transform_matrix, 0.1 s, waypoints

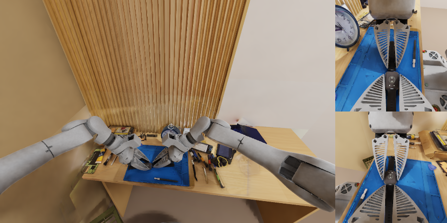R 463 89 24, -7 68 -73, 100 9 -1, 18. L 459 138 24, 5 -56 -83, -100 -9 0, 35. Base. Camera 51 27 662, 81 0 -59, 0 -100 0
right matrix: -0.063 0.996 -0.068 0.463 0.723 0.093 0.685 0.089 0.688 -0.006 -0.725 0.024; gripper: 0.018
left matrix: 0.072 -0.996 0.050 0.459 -0.823 -0.088 -0.561 0.138 0.563 0.000 -0.826 0.024; gripper: 0.035
base: 0.000 0.000 0.000

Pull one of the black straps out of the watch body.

right matrix: -0.066 0.996 -0.057 0.465 0.730 0.087 0.678 0.072 0.680 0.003 -0.733 0.024; gripper: 0.010
left matrix: 0.078 -0.996 0.053 0.460 -0.826 -0.094 -0.556 0.139 0.559 -0.001 -0.829 0.022; gripper: 0.029
